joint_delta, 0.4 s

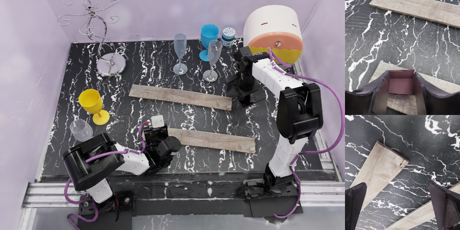R joints 10 106 81 -59 6 79, 354 -230 80, 13 -10 -99, -93 -35 -8, 90. L joints -63 94 25 33 -66 -33, 263 111 50, 96 13 -25, 13 -99 -3, 36. Camera -174 47 962, 47 -1 -88, -8 -100 -3

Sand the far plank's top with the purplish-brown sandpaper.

R541415441538583308501 L503493501496504499464
